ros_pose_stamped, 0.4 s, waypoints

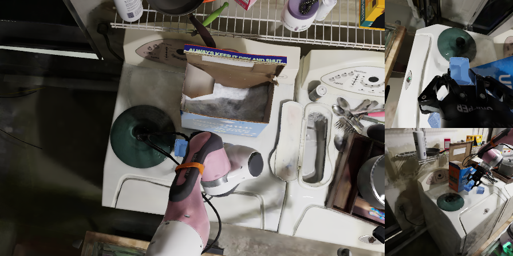R 461 -45 115, 15 59 -80, 97 6 23, 58. Camera 256 -96 1401, 21 4 -98, 17 -98 0
pose: {position: {x: 0.4613, y: -0.0451, z: 0.1149}, orientation: {x: -0.622, y: -0.715, z: -0.284, w: 0.145}}
gripper: {position: 0.0578}

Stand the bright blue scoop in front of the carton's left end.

pose: {position: {x: 0.4630, y: -0.0389, z: 0.0679}, orientation: {x: -0.628, y: -0.704, z: -0.297, w: 0.148}}
gripper: {position: 0.0178}
